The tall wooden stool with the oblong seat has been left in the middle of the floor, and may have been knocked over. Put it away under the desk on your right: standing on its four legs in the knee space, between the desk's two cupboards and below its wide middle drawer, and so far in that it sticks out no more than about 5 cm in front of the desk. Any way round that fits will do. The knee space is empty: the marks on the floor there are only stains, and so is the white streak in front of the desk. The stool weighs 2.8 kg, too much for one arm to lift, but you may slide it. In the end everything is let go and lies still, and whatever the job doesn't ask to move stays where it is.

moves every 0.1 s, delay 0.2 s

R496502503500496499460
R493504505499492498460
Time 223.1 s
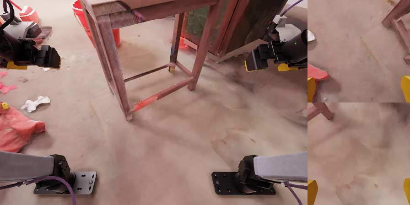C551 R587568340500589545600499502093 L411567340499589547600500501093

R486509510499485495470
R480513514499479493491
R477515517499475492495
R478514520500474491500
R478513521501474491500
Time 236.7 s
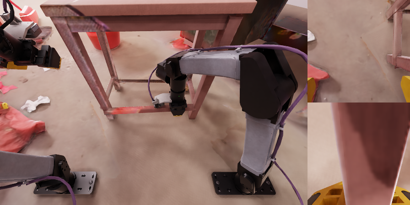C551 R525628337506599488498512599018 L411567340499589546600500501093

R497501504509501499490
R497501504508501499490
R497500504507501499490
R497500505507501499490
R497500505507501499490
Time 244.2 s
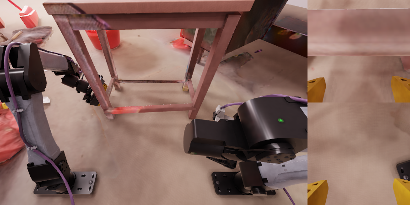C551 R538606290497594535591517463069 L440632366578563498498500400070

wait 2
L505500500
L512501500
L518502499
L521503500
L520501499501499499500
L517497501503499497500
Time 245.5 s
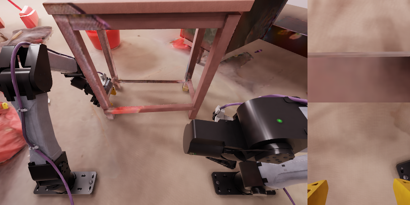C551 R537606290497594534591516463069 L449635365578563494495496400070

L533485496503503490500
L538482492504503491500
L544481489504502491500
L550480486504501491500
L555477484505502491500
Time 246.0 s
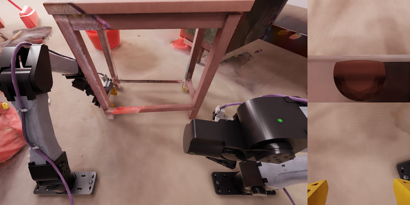C551 R537606290497594535591517463069 L450636365579562496497498400070

L559474482506504490500
L557471483507504490500
L569469480508504489500
L570470479509503490500
L568470484508505488500
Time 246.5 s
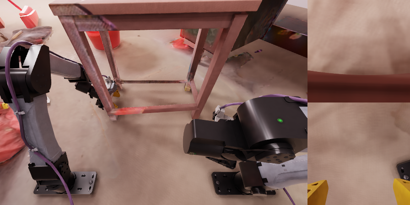C551 R537605290497594535591517463069 L455637362578563500502498400070

L562469490510505487500
L566465491513505486500
L567465490513503487500
L566464491512505487500
L560464494513505486500
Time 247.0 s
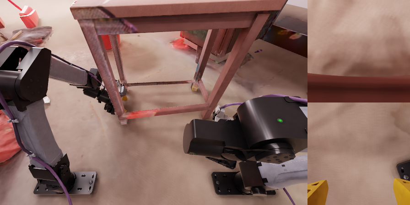C551 R537605290497594535591517463069 L469637355576564502506496400070

L557459497516505485500
L562459496516503485500
L563458495515504485500
L558455497515505485500
L561453500518505483500
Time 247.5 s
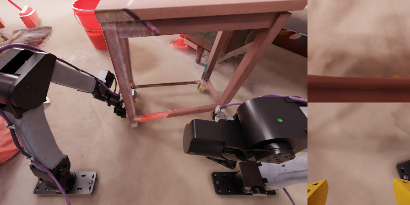C551 R537605290497594535591517463069 L477638352576565504509495400070

L562454500517503484500
L561453500517504483500
L555452502518506482500
L559452503518504483500
L560452502517504483500
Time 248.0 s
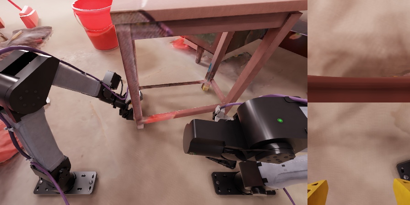C551 R537605290497594535591517463069 L484638350575565506512496401070

L554448503518505482500
L558450503518503482500
L559451502517503482500
L557447505519505481500
L552450507519504482500
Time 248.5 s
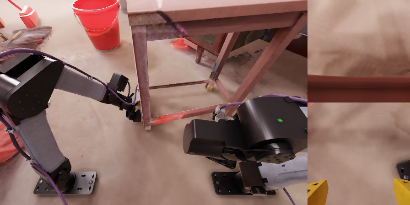C551 R537605290497594535591517463069 L490638347575566508514495401070

L553451505518504482500
L555451506518504481500
L560451506518504480500
L553450506518505480500
L557447506519506478500
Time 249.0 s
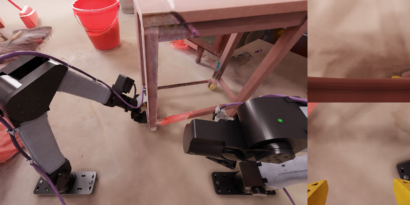C551 R537605290497594535591517463069 L496638346573567511518496402070

L551449508518505479500
L555446507520506478500
L557450506518504479500
L551449507518505479500
L553447508519507478500
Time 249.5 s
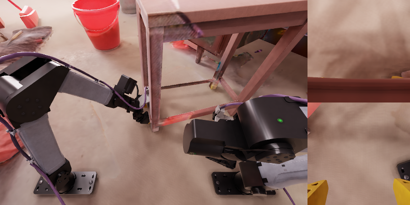C551 R537605290497594535591517463069 L499638345572568512520496402070

L556450507518505479500
L553450507518505479500
L557451507517505479500
L550450507517506479500
L556449506517505479500
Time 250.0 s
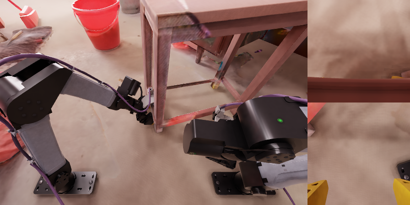C551 R537605290497594535591517463069 L501638344572568513521497402069

L555446505518506478500
L551448506517505479500
L556445506519506477500
L551448507518506478500
L554449506517505478500
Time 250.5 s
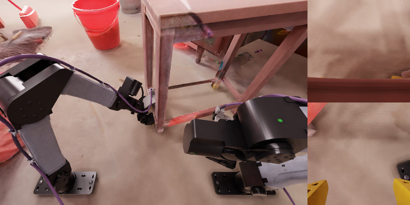C551 R537605290497594535591517463069 L503638344572568514522497403069

L554448506517505479500
L555444506518505478500
L552446506517505478500
L548446507517506478500
L551447507517505478500
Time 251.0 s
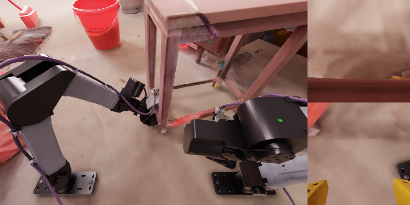C551 R537605290497594535591517463069 L506638342571568515524497403069

L552443508518506477500
L548445507517506478500
L552446507516505478500
L550446507517506478500
L549445508517506478500
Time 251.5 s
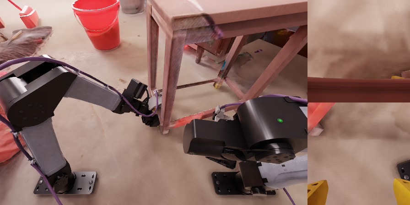C551 R537605290497594535591517463069 L507638342571568516525497403069

L549446509517506478500
L546445509516506478500
L546445509517506478500
L552445507516506478500
L551445507516506478500
L550445508516506478500
L546443508516506478500
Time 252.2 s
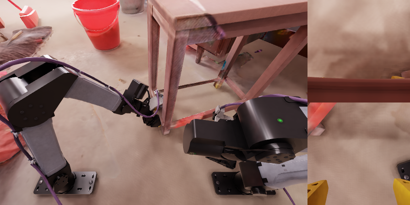C551 R537605290497594535591517463069 L509638342571568517526497404069

L551440508518506477500
L548444508517506478500
L546443508516506478500
L545443508516506478500
L544442507516506478500
L543441507516506478500
L542441507516506478500
L541440506516506478500
L540440506516506478500
L539440506516506478500
L500500500500500500500
hold
L502498500
L503497500
L505491502503502497500
L508484504505503496500
L511478505506504494500
L514473507508505493500
L518468510510506491500
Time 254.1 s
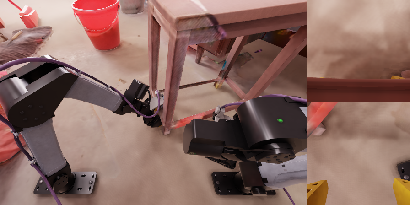C551 R537605290497594534591517463069 L509638341571569517526497403069

L522463512513507489500
L526457514515508486500
L531452517517509484500
L535452516517508484500
L540452516517507484500
